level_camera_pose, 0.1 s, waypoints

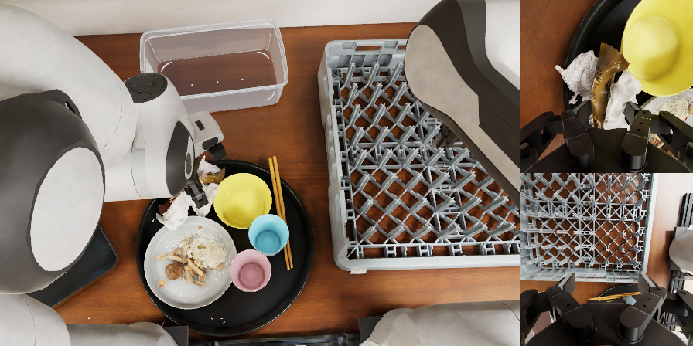R 259 565 314, 1 100 -3, 6 -3 -100, 85. L -138 846 295, 8 99 -13, 50 -15 -85, 47. Camera 889, 0 93 37, 100 0 0
R565641329501600497506497400085 L466711324508599487550485415047

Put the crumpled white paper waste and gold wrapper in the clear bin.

L465710323508599487550485415006
